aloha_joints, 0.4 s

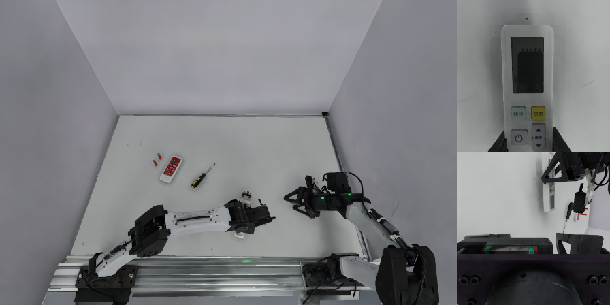R joints 3 69 34 -31 -46 33, 233 -267 110, 25 73 -63, 22 60 77, 69. L joints -75 139 117 -58 -17 -60, 186 -80 37, 33 -9 -94, -23 -97 1, 35. Camera -116 -25 964, 56 -1 -83, -1 -100 0
[-1.301, 2.424, 2.045, -1.009, -0.295, -1.042, 0.37, 0.048, 1.197, 0.594, -0.539, -0.800, 0.572, 0.72]

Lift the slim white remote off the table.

[-1.315, 2.300, 1.950, -0.905, -0.392, -0.962, 0.00, 0.093, 1.237, 0.652, -0.616, -0.831, 0.608, 0.71]
